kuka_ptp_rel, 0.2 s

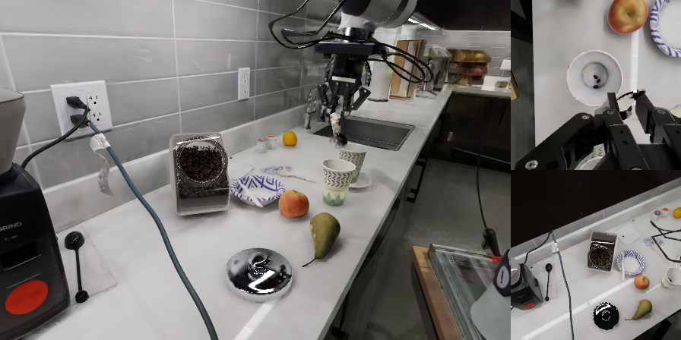R joints -26 -8 -21 -126 10 111 58, 360 -312 227, 7 23 -97, 95 -30 0, 24. Camera 363 493 413, 23 -89 -40, -96 -27 3

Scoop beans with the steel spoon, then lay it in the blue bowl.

PTP_REL {A1 0.34, A2 -0.02, A3 -0.35, A4 0.02, A5 -0.03, A6 -0.03, A7 0.01}
GRIP(0.3)
